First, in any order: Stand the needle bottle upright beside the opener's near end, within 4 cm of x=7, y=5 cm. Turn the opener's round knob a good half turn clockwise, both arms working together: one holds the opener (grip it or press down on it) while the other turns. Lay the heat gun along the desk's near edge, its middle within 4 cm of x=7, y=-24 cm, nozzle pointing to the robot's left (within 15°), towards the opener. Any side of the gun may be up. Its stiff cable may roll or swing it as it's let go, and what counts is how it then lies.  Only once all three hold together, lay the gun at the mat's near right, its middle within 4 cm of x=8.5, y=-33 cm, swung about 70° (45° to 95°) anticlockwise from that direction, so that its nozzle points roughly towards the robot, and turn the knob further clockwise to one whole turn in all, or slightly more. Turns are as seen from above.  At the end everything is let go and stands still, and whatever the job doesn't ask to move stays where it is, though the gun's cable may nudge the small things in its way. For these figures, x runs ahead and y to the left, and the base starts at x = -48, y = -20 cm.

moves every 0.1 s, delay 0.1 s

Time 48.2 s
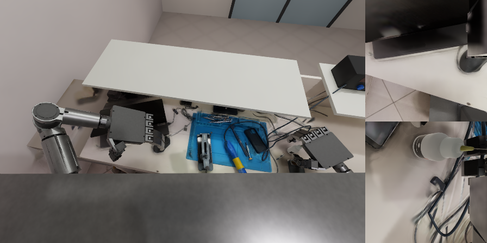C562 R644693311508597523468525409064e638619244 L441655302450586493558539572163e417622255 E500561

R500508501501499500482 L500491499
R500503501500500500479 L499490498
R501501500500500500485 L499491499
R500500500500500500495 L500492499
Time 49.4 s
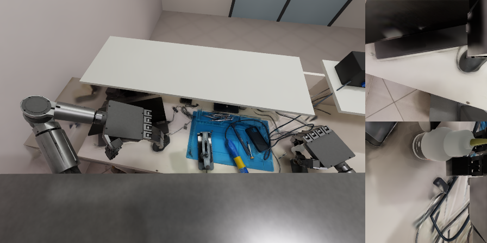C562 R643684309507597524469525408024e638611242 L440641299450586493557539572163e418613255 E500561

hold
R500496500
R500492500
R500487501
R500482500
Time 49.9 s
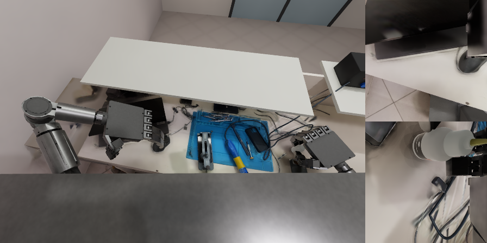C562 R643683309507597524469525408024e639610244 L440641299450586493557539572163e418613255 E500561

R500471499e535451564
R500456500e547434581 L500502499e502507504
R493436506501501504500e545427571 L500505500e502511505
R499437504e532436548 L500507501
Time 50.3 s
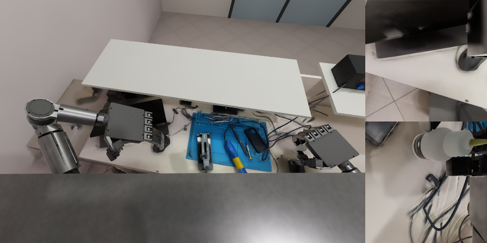C562 R643684311508597523471525408024e647607258 L441651302450586493558539572163e418621257 E500561

R505452502e519454525 L500503499
R503481504
R501497500
hold
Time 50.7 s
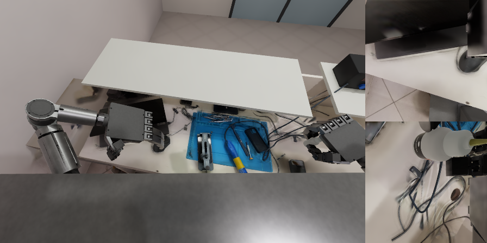C561 R643659313508597525469526409024e653582270 L439643303450586493557539572163e417613258 E500561

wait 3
R489500499500499500500
R479500498500498500500
R462500496500496500500
R448500495499494500500
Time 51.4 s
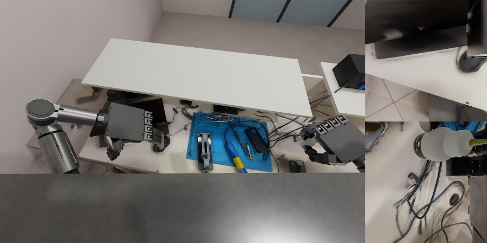C561 R636660312508597524471526408024e652581272 L439643303450586493557539572163e417613258 E500561

R438500494498493502500
R432499494499493501500
R430499493499493501500
R430499494499493501500
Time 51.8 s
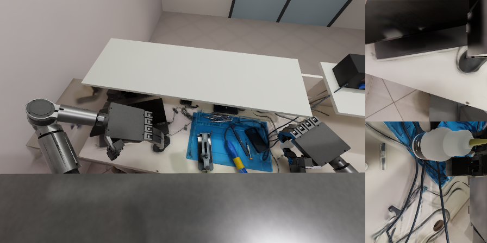C561 R610660309506597524481525405024e645581280 L439643303450586493557539572163e417613258 E500561

R432499494500493501500
R429499493499492502500
R429500492499492501500e461511519
R430499492499493501500e457511518
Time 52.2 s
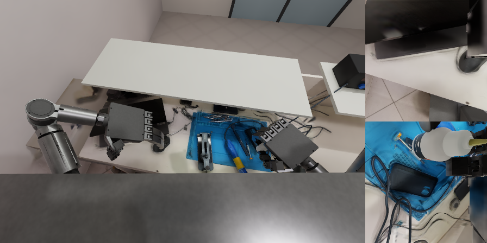C561 R580659306503597524491524403024e633585287 L439643303450586493557539572163e417613258 E500561

R431499492499493501500
R429499492499492501500
R429499492499492501500
R430499492499493501500
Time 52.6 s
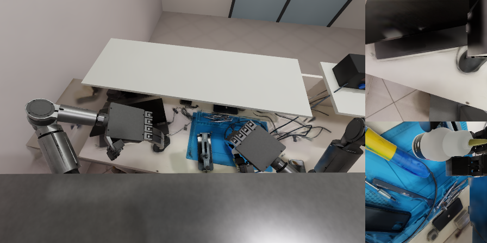C561 R551659303500597523502523403024e616588293 L439643303450586493557539572163e417613258 E500561

R430499492499493501500
R430499492499492501500
R431498493500492501500
R433498493500493501500
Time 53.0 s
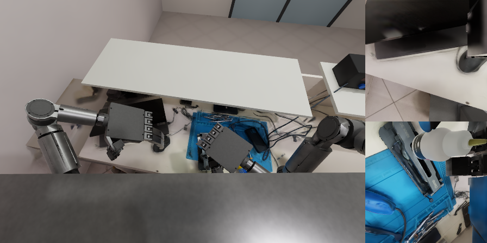C561 R521659299497598521513521403024e599590294 L439643303450586494557539572163e417613258 E500561

R446509494499495501500
R458518495500496501500e469509487
R476528497e478515483
R488535498500498500500
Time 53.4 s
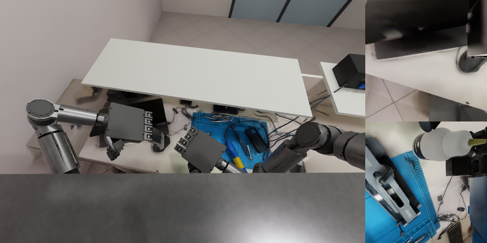C561 R501665297495598520519521404024e586593290 L439643303450586493557539572163e417613258 E500561

R496537499
R500537499
R500527499
R500519499
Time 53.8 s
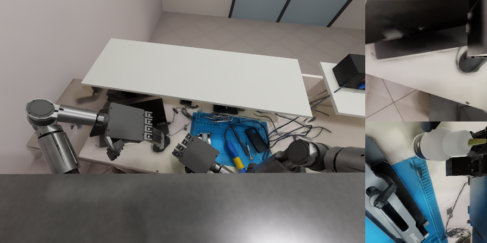C561 R500680297495598520520521404024e582601281 L439643303450586494557539572163e417613258 E500561

R500511500
R500506500
R500502499500500500511
R500501499500500500511
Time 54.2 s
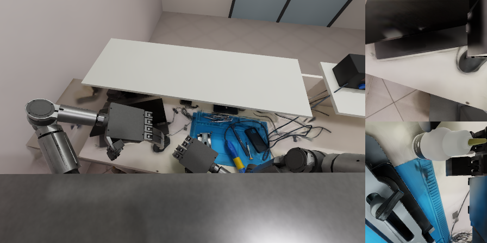C561 R500684297495598520520521404027e581604277 L439643303450586494557539572163e417613258 E500561

hold
hold
hold
hold
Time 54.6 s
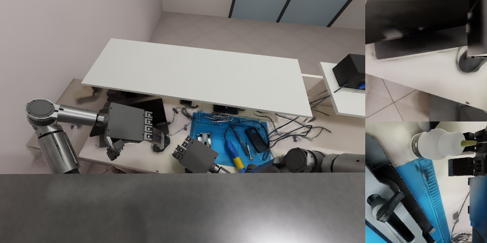C561 R500684297495598520520521404034e581604277 L439643303450586494557539572163e417613258 E500561

R500500501500500500515
R500500500500500500515
R500500500500500500505
hold
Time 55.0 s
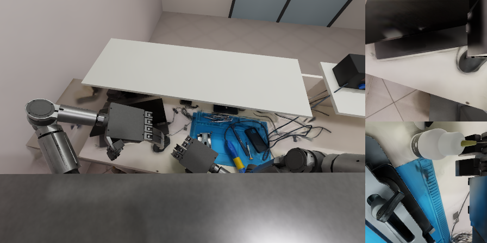C561 R500684297495598520520521404050e581604277 L439643303450586494557539572163e417613258 E500561

hold
hold
R500499500500500500515
R500498500500500500515
R500489500500500500507
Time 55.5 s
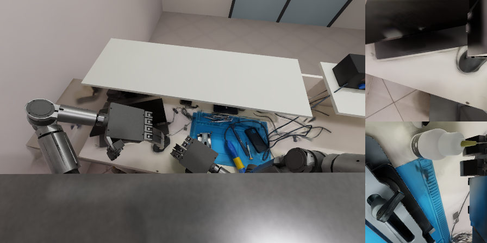C561 R499684297496598520520521404063e582604278 L439643303450586494557539572163e417613258 E500561

R500480500
R500467501
R500458501
R499458501
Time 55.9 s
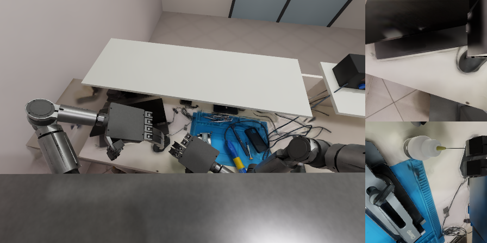C561 R499673296495598521521521404067e582598285 L439643303450586494557539572163e417613258 E500561

R500462501
R500474500
R500482500
R500492500
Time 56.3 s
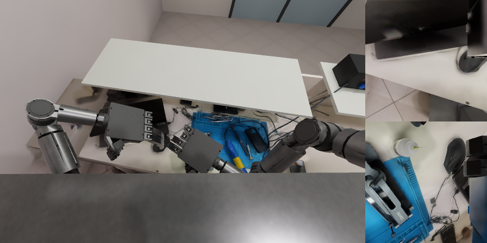C561 R499659296495598521521521405067e584589293 L439643303450586494557539572163e417613258 E500561

hold
hold
hold
R507500499500494499489
R512500497500488498489
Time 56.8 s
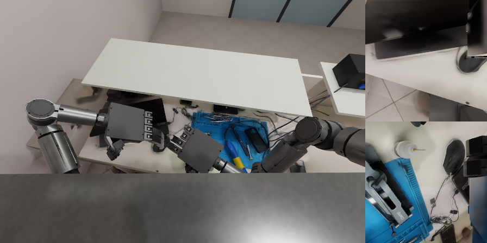C561 R499658296495598520523521405064e585587294 L439643303450586494557539572163e417613258 E500561

R522501496500480497491 L510502503
R529502494500472496495 L519504507e499500499
R534506497501470495494 L535505510e503498500
R534509495501469496500 L547507513
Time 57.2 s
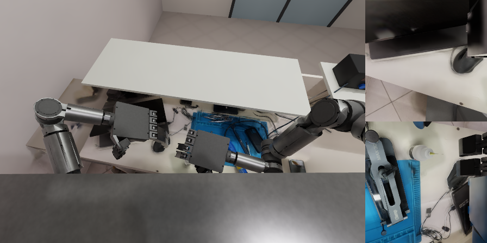C561 R509659292492598516554517418052e589576300 L446644305450586493557539572163e418612257 E500561

R533512496502469496500 L555508515
R532514495501468496500 L558509516
R526518496501474496500 L561508517e511487513
R519522498502481497500 L560508516e507486519
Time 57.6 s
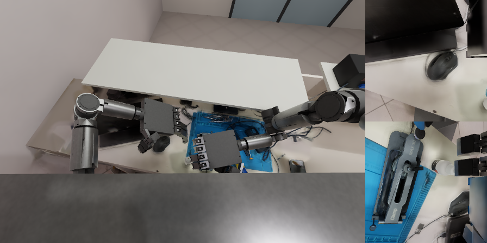C561 R524664290492599513586513451049e588571301 L469648313450586493557539572164e426606259 E500561

R511520497501489499500 L553511515
R503517499 L543515513
R500509500 L529520507
R500502499 L516527503e492499511
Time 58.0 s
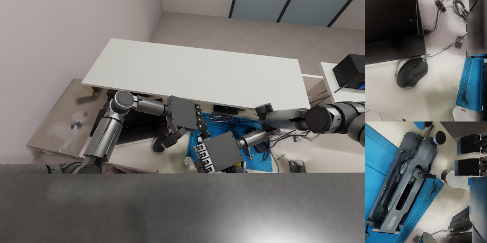C561 R527672289492599513592512463049e587579298 L490654319450586494557538572164e430600266 E500561

L506531500e486504510
L499533501
L499524499
L500515499
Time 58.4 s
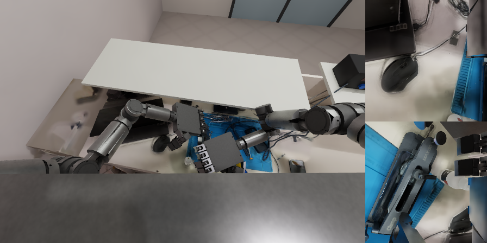C561 R527672289492599513592513463049e587580298 L493666319450586494558539572164e427600269 E500561

L500512500e492501506
L500510499e490501507
L499505500
hold
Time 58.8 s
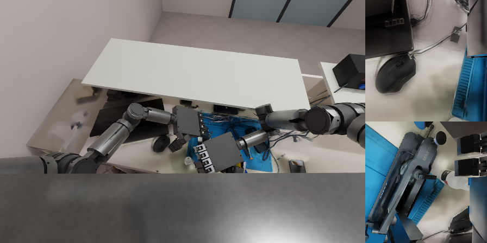C561 R527672289492599513592513463049e587580298 L493670319451587493558539572164e425600271 E500561

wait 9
L500501500
hold
hold
hold
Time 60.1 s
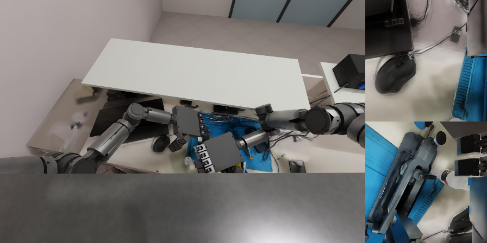C561 R527672289492599513592513463049e587580297 L493671319451587493558538572164e425600271 E500561

L500501500
hold
R498508498500500500493 L500501500
R497516496500500500493
R498516496500500500490 L500501500
R498513498500500500492
R498508498500500500483
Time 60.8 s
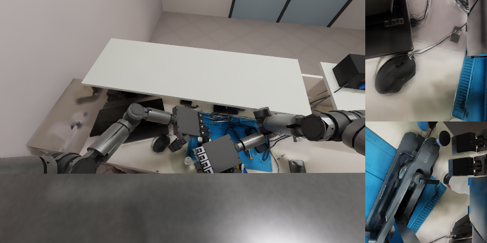C561 R527677288492599513592512463037e587585295 L493671319450587493558538572164e425600271 E500561

R497505498500500500486 L500501500
R498503499500500500488
R498502499500500500491 L500501500
R499502500500508500500
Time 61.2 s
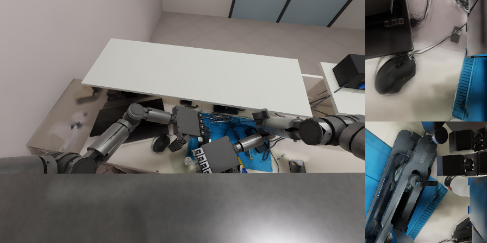C561 R526679288492599512592512463014e587587294 L493671320451587494558538572163e425600271 E500561

R500501501500516500500
R502501500499521499500 L500501500
R502501500499523500500
R502500499499526500500
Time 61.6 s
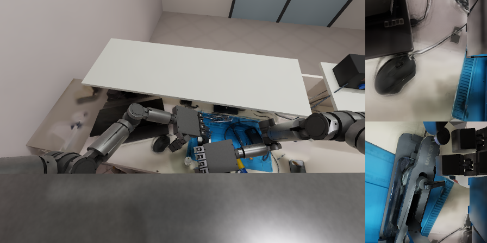C561 R525679288495599515581513442013e590585296 L493671320451587494558538572163e425600271 E500561

R502500500499528500500
R502500497498528500500 L500501500
R502501497498530500500
R502501497498532500500
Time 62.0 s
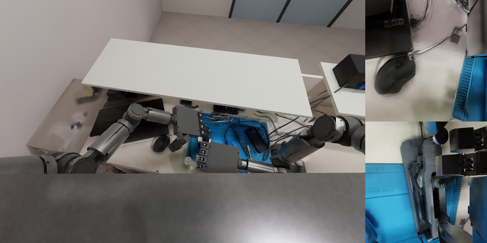C561 R525679288501599516550513414013e597590294 L493671320451587494558538572163e425600271 E500561

R501501495498531500500
R501502495498530500500
R501502496499531500500 L500501500
R500502496499530500500
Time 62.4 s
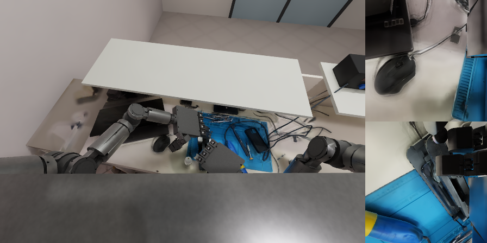C561 R526678289508599513504513401013e598603283 L493671320451587494558538572163e425600271 E500561

R500502495499528500500
R500502496499526500500
R499502496499524501500
R498500497499521501500 L500501500
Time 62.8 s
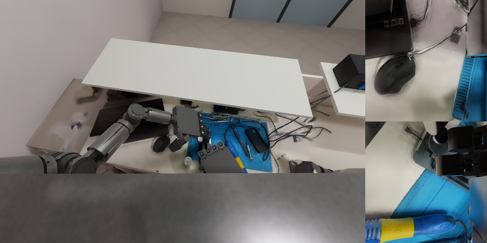C561 R526679289512599509464512408012e589613267 L493671320451587494558538572163e425600271 E500561

R499500497499519500500
R498499497500510500515
R499500497500503500515
R500495498500500500519
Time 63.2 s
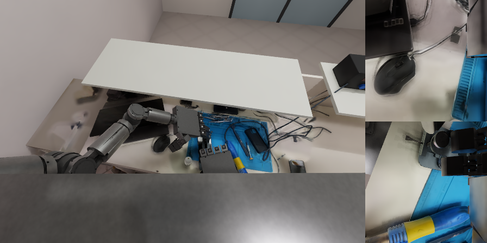C561 R526678288513599505445512417025e582615258 L493671320451587493558538572163e425600271 E500561

R501490498500500500513 L500501500
R502485496500487500509
R504480496500474500500
R507488501500466500500e535473559
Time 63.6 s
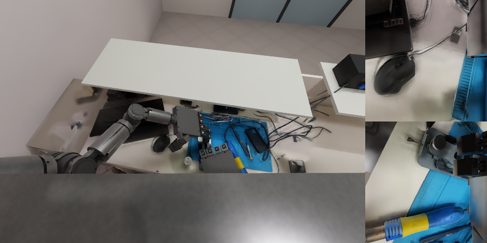C561 R526673286512599507457512411046e586613265 L493671320451587494558538572163e425600271 E500561

R505497504500462500500e530462560 L500501500
R506499506501457498500
R505499507502455499500
R506500509502454499500 L500501500
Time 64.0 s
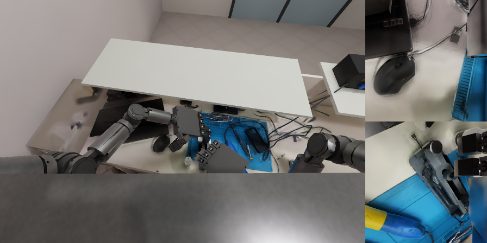C561 R526671285505599511517510402047e597597288 L493672320451587494558538572163e425600271 E500561

R506500510503454499500
R504499512503457500500
R501500510503459500500 L500501500
R499500508503464500500
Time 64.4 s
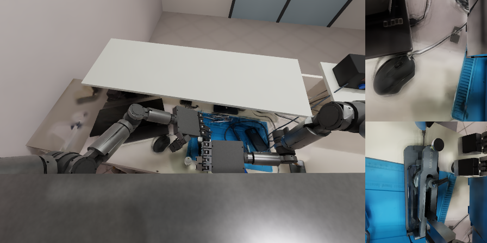C561 R529671287496599512574511434047e594579299 L493672320451587493558538572163e425600271 E500561

R498500506502469500500
R498501504502484500500
R499501501501497500500 L499501500
hold
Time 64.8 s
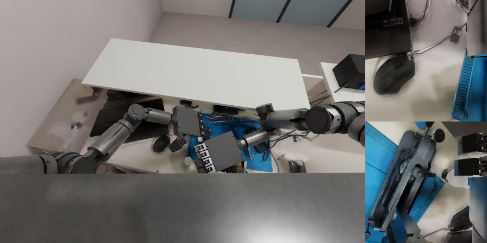C561 R528671290491599514592513463047e587579298 L493672320451587493558538572163e425600271 E500561

L500501500
hold
R500509497500499499495
R501518494500499499495
R499516495500500500490 L500501500
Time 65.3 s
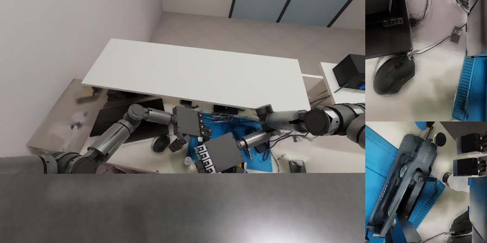C561 R528674289492599513592512464044e587581297 L493672320451587493558538572164e425600271 E500561

R498513497500500500491
R498508498500500500483
R498505498500500500486
R498503499500500500487
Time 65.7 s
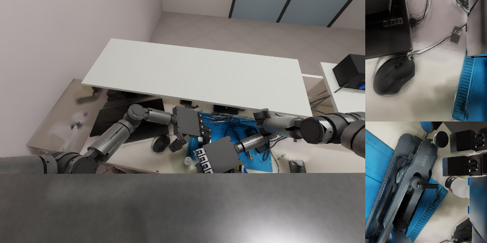C561 R527678287492599512593512464024e587586294 L493672320451587494558538572164e425600271 E500561

R498502499500500500492
R499502500500508500500 L500501500
R500501501500516500500
R501500501500521500500
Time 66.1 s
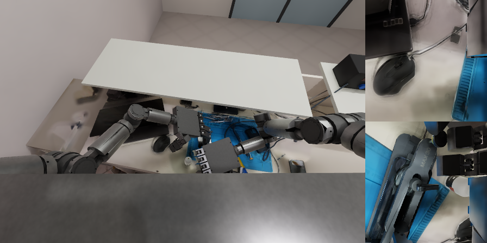C561 R526679287493599513589512457013e588586294 L493672320451587494558538572164e425600271 E500561

R500500501500523500500 L500501500
R501501500499526500500
R501500500499528500500
R501500497499529500500
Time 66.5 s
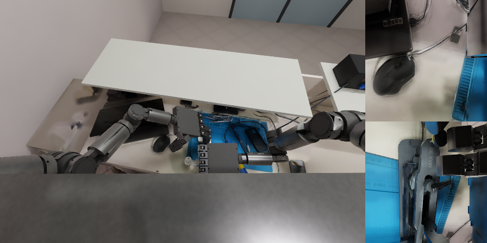C561 R526679288498599516568513428013e594586296 L493672320451587493558538572163e425600271 E500561

R500501496498530500500
R501501498498532500500
R500501497499531500500 L500501500
R500502497499532500500
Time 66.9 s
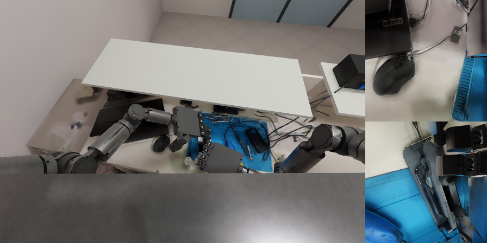C561 R526679288505599515528513405013e598596289 L493672320451587493558538572163e425600271 E500561

R499502496499531501500
R499502495499530501500
R498501495499528500500
R498501496499526500500e473517465
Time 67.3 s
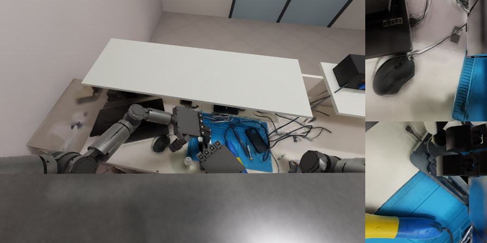C561 R526679289511599512482514403013e593609274 L493672320451587493558538572163e425600271 E500561

R498500498499524501500
R498500497499521501500
R498500497499519501500
R498500498500511500515 L500501499
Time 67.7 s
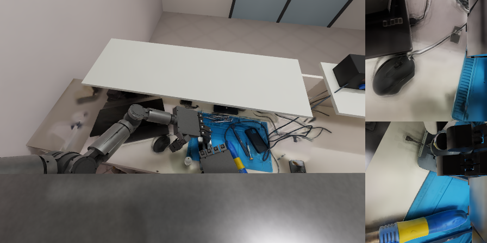C561 R526679288513599506450512414013e583614261 L493672320451587493558538572163e425600271 E500561

R499500498500503500515
R500495498500500500518
R501490497500500500513
R504484496500487500509
